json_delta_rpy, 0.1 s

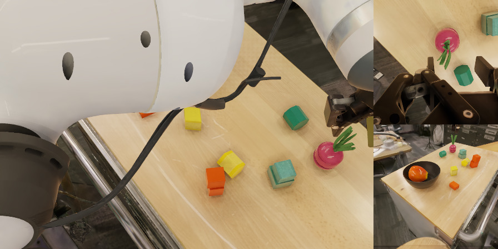R 693 -209 144, 2 1 -100, -80 60 0, 57. Camera 282 -273 726, 30 37 -88, 78 -62 0

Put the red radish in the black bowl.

{"arm": {"position": {"x": 1.2, "y": -0.3, "z": -2.6}, "rotation": {"roll": 0.0, "pitch": 0.0, "yaw": -0.3}}}
